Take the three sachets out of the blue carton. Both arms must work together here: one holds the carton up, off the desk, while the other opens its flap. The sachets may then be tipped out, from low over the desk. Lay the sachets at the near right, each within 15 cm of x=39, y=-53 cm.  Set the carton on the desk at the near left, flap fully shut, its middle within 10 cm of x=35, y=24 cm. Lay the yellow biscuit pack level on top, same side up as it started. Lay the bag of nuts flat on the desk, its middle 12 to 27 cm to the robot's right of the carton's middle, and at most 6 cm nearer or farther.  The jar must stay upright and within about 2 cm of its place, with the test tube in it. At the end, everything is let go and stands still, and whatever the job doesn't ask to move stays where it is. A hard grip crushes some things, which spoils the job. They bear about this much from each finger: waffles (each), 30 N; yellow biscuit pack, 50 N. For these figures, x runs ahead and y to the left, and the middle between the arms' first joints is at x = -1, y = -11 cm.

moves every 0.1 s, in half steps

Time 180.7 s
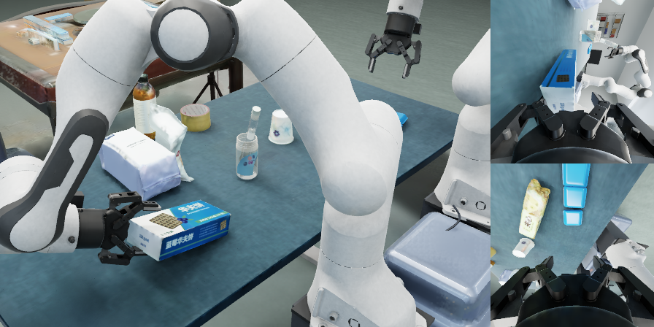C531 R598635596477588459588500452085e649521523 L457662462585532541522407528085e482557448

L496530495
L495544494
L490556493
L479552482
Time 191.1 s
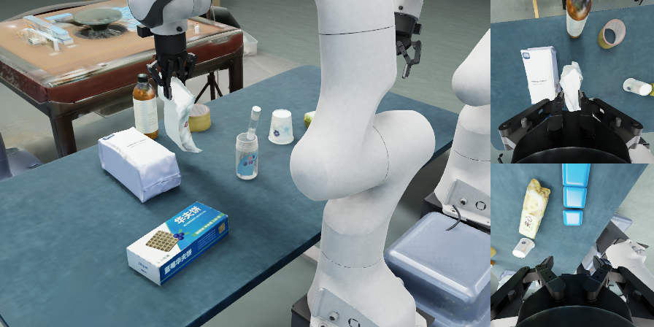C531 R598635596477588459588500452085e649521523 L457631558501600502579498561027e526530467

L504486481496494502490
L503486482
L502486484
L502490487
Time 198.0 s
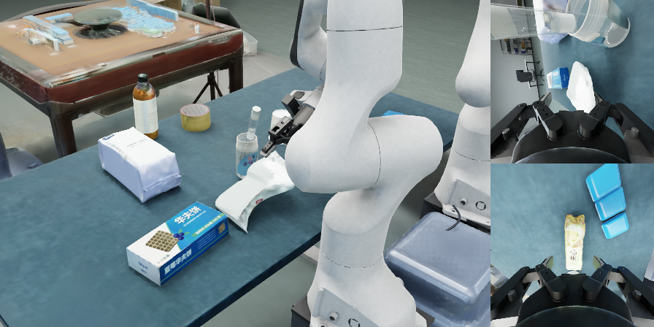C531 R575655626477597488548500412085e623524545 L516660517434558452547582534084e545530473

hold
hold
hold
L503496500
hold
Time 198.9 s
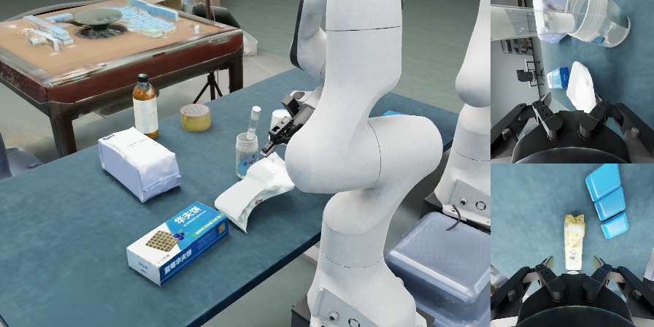C531 R575655625477597488548500412085e623524544 L516660517434557451546582533085e545530474

L529544518
L532556524
L536562526
L536564529
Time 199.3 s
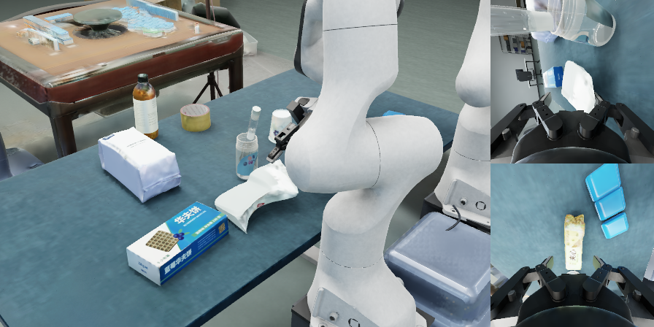C531 R575655625477597488548500412085e623524544 L519665519434557451546582534085e544534479

L540560534
L542554538
L551536545
L560520551
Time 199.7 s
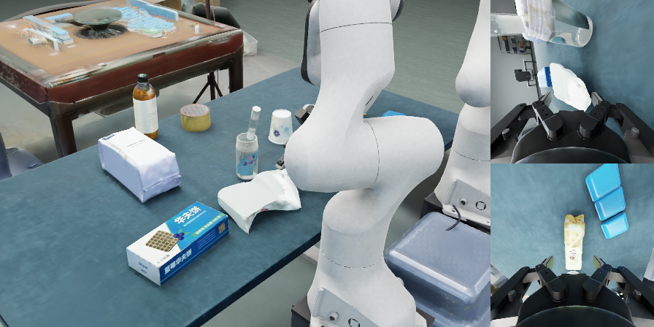C531 R575655625477597488548500412085e623524544 L526672524434558452547582534085e545539487

L569500555
L576486555
L568460542
L555438530
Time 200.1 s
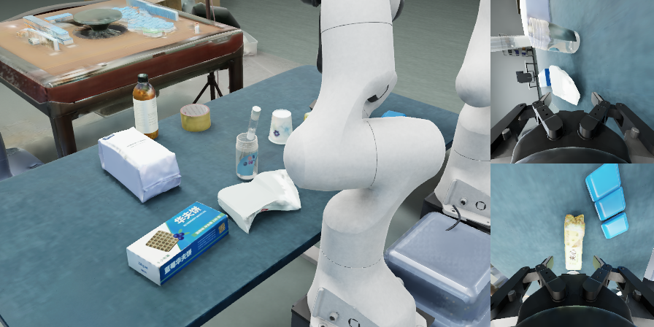C531 R575655625477597488548500412085e623524544 L535669532432557453546582534085e548542490

L540426519
L527438510
L521440505
L517446500496500495500
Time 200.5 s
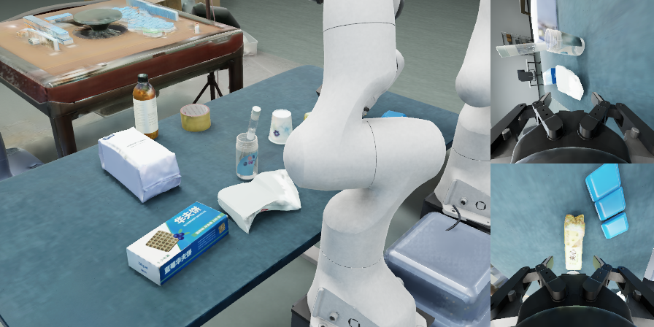C531 R575655625477597488548500412085e623524544 L538661535432556453544583535085e550540488

L518450499496500495500
L520456497496500495500
L520462497496500495500
L518468496498500493500
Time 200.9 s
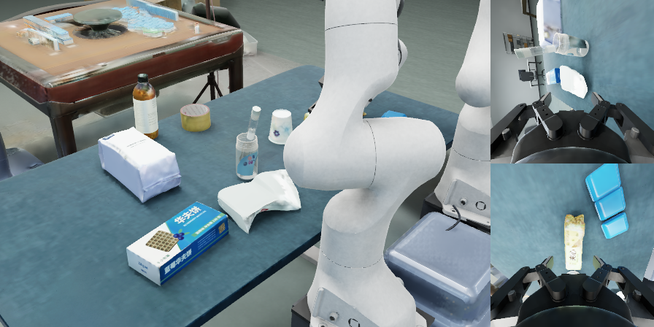C531 R575655625477597488548500412085e623524544 L539654536432556453544583535085e550538485

L516472495498500493500
L515474493498500493500
L515474493496500495500
L516474495496500495500
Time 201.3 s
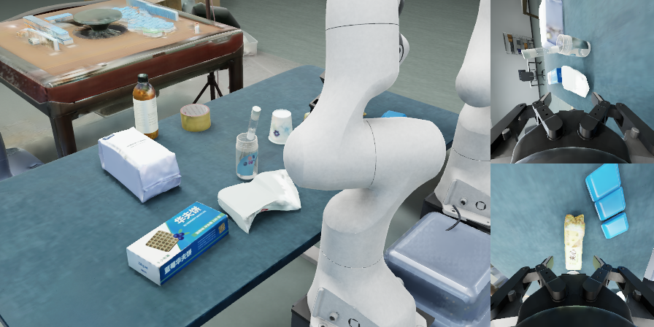C531 R575655625477597488548500412085e623524544 L540651537432556453544583535085e551537484

L515480493496500495500
L515486493496500492500
L513490492496500492500
L510494493496500492500
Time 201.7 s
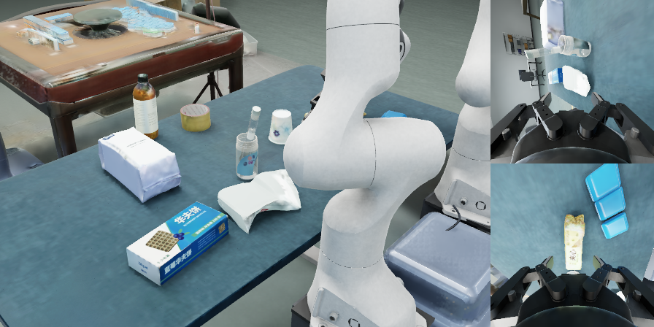C531 R575655625477597488548500412085e623524544 L540650537432556453544583535085e551536483

L510494493496500495500
L510494493496500495500
L509494494
L505494496
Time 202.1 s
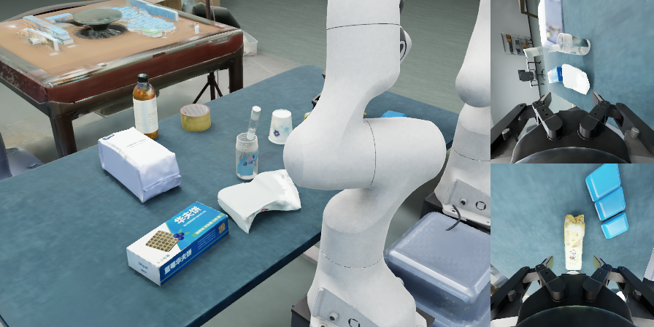C531 R575655625477597488548500412085e623524544 L542650536433557452546582533085e551536483

L501496498
hold
L497502498
L497504498
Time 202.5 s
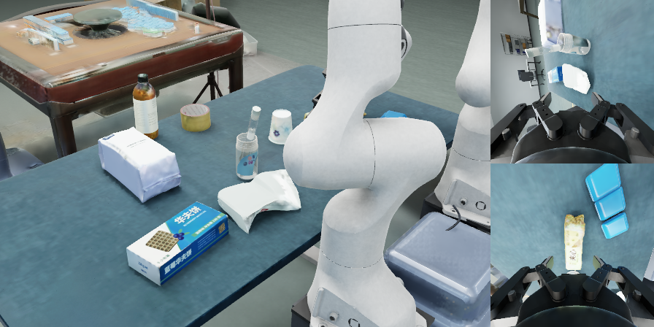C531 R575655625477597488548500412085e623524544 L542649536434557452546582533085e552536482

L498504499
hold
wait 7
R495528494 L483492480507494498500
R488554489 L466480458512490494500
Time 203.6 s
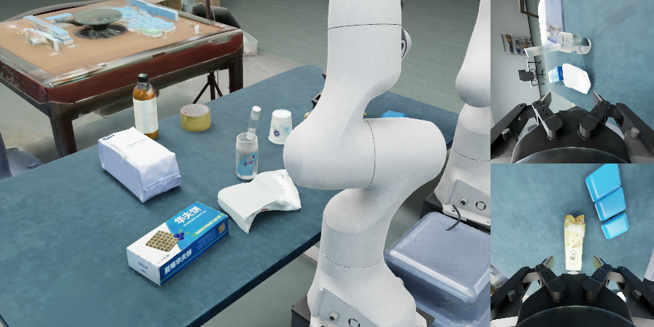C531 R575655625477597488548501412085e623524544 L542649536433557451546582533085e552536482

R482580484 L450470436517484490500
R479572487 L456470445517486490500
R479576492498502499500 L450462439519486491500
R478572496 L451462435521488491500
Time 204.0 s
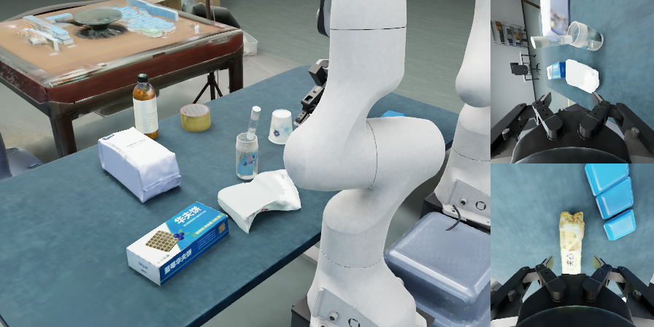C531 R574664622477597488548501412085e618526548 L535645528440562450546578542085e550529471

R477574498 L448460425523488489500
R480560500 L460468439517492490500
R482554501 L455466435517490490500
R482548504 L454466434520490490500
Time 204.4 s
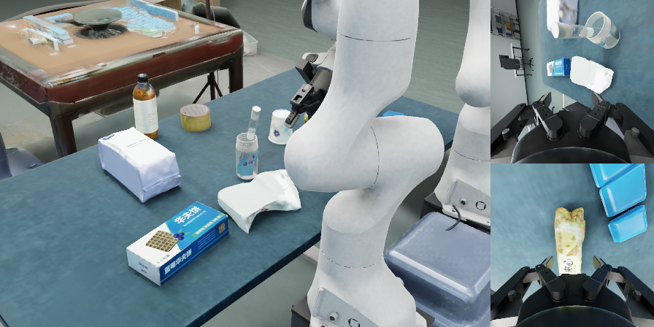C531 R572671621478597488547500412085e614528551 L529641520445567451545574550085e550524459

R480548507 L449466428521488488500
R481538509 L458472442517490490500
R482536511 L456470438519490491500
R482532511 L455468435520490490500
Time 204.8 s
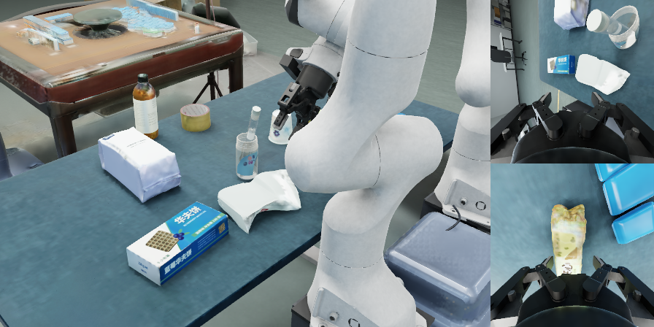C531 R571676620478597488547500412085e611530553 L522637511452574452544567559085e552520443

R482532511 L450466429523488489500
R483528510 L461474442519492491500
R485522511499502502460 L458472439519490491500
R485518511499502502460 L457470437520490493500
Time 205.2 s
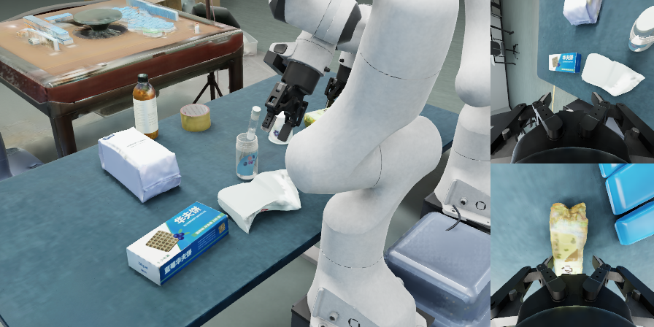C531 R571678620478597488547500412077e610531554 L515632502458579455543561567085e554520429

R486514512499502502460 L452468430521488491500
R485514511499500502460 L461476445519490491500
R487514508499500502460 L461474442519490491500
R488516506497500500460 L458472439521490491500
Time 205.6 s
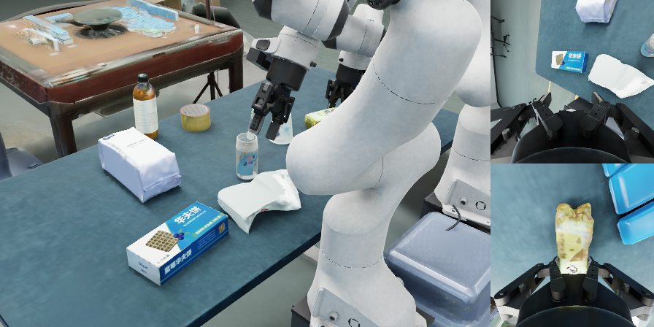C531 R570678621477597489547501412049e610531554 L508628494464583458540555574085e557522416

R492516504497500500460 L451468432521488491500
R492516504497500500460 L462476447520490493500
R493516502498500499460 L461474445520490493500
R493516502 L459472441520490493500
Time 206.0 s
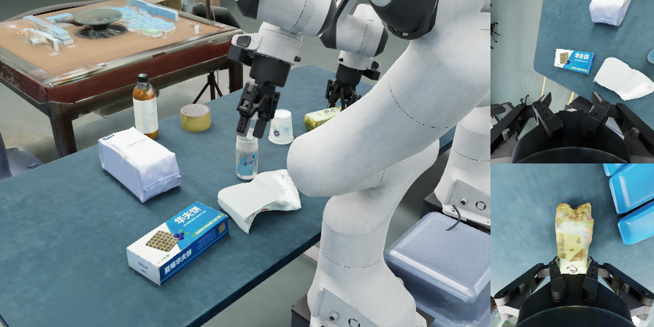C531 R570678621477597489547501412049e610531554 L502624486471588463537547580085e561526405

R493516502 L452470433520488493500
R493516502 L461476445516490495500
R493516502 L459472441516490495500
R493516502 L455470435516490495500
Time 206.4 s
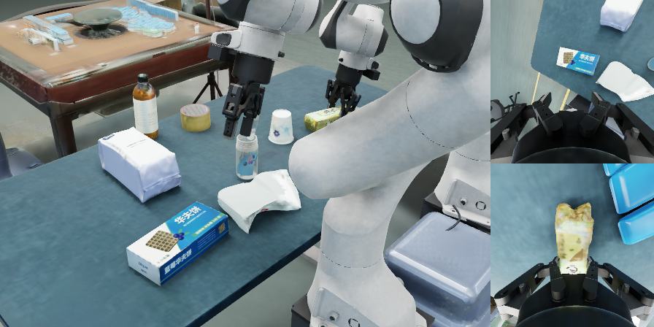C531 R570678621477597489547501412049e610531554 L497620479477592468534538586085e566530397

R493516502 L448466425516488495500
R493516502 L459472438512490497500
R493516502 L455470433511490498500
R493516502 L452466430511488498500
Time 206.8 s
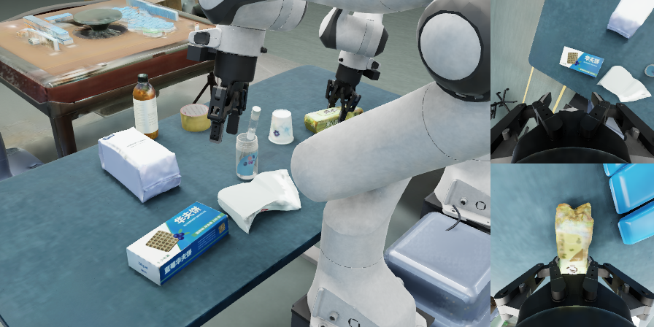C531 R570678621477597489547501412049e610531554 L491617472483595475530529591085e571535392

R493516502 L443462422512486497500
R493516502 L453468436508490499500e524526478
R493516502 L449462433508490499500e521522481
R493516502 L446460431510488497500
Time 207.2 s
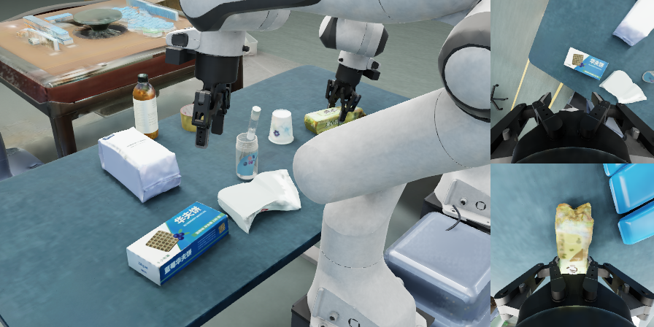C531 R570678621477597489547501412049e610531554 L484613463489598483524520595085e575539388

R493516502 L441454422511486495500
R493516502 L449462433507490498500
R493492502 L449460431507490498500
R493466502 L446460428507488498500
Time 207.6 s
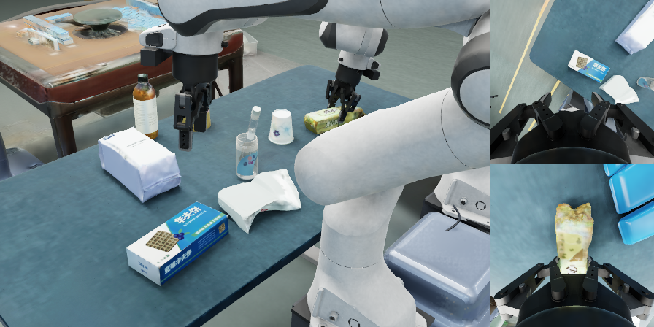C531 R570678621477597489547501412049e610531554 L478609455493599489519512597085e576540387

R493446502 L444458424508486496500
R494442498 L451464432505488496500
R495434494 L454468437504490498500
R497434488494502501490 L458472445502492497500
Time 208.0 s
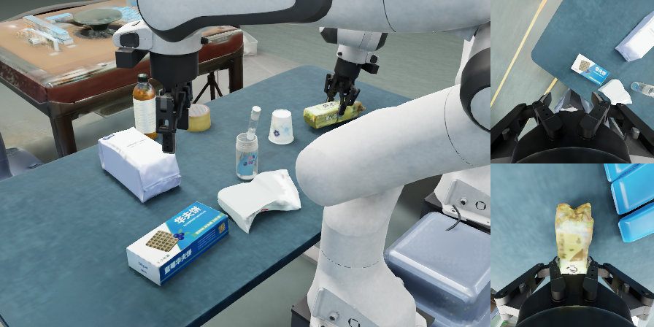C531 R569673623477597490548502412049e612530553 L471604447496600497513503599085e576541387

R499438484494502501490 L463474449500492497500e495480524
R502444484493502500490 L465476452498494496500e496478526
R503450482494502498490 L471480459498494496500
R504458481494502498490 L476482465498494496500
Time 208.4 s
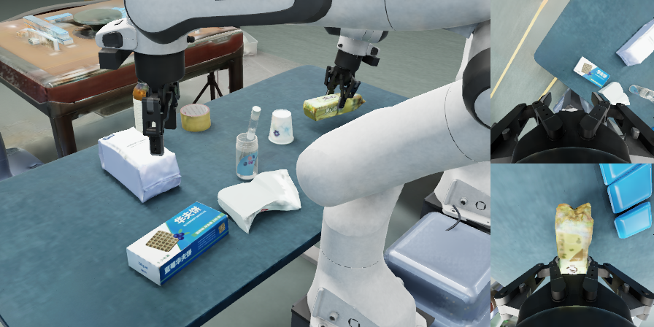C531 R569667624477597490548502412049e615528550 L467602442497600499510501600085e576540387

R503462480 L480484470498496496500
R503464480494502498490 L483484473499496494500
R504464478494502498490 L484484474501496496500
R505464479 L484484474501496496500
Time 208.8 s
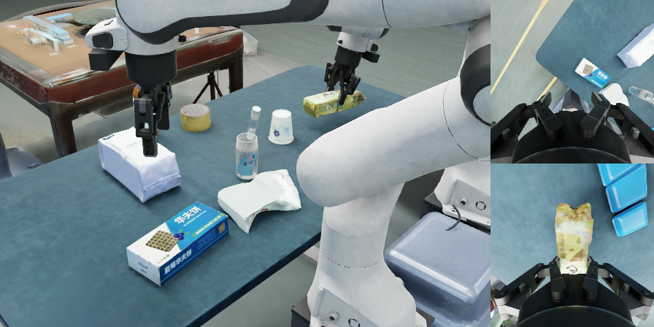C531 R569665624477597490548502412049e616527549 L465601440498600500508500600085e575539388

R505468479 L488486479
R505472479 L493488482
R505478479 L495490486
R505480479 L497492488
